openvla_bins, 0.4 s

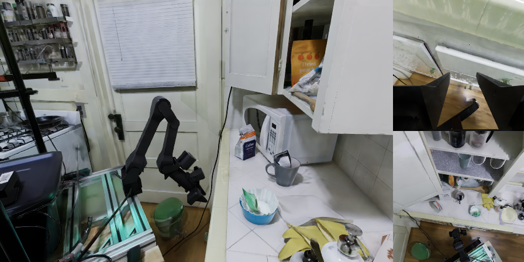R 35 295 864, 72 66 22, 8 24 -97, 51. Camera 510, -4 -93 -36

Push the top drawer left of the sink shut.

128 128 129 128 128 127 152
